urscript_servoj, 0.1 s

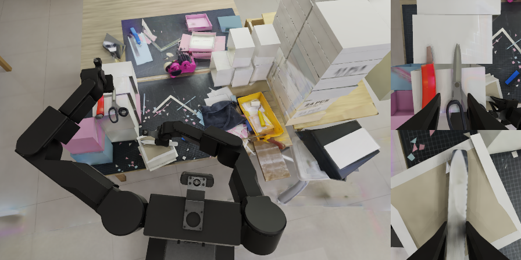R joints -60 -11 86 -52 -52 28 55, 410 225 117, 0 38 -93, 100 7 3, 24. L joints 98 -62 -91 88 89 40 -78, 509 436 411, 33 8 -94, 25 -97 1, 34. Camera -84 -2 1266, 45 3 -89, 10 -99 2
servoj([-1.0393, -0.1995, 1.4973, -0.9128, -0.9102, 0.4900, 0.9674]) # right
rq_move(195) # right
servoj([1.7141, -1.0906, -1.5937, 1.5437, 1.5532, 0.7049, -1.3553]) # left
rq_move(169) # left

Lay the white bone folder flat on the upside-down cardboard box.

servoj([-1.0273, -0.2026, 1.5015, -0.9020, -0.9133, 0.4944, 0.9612]) # right
rq_move(155) # right
rq_move(166) # left
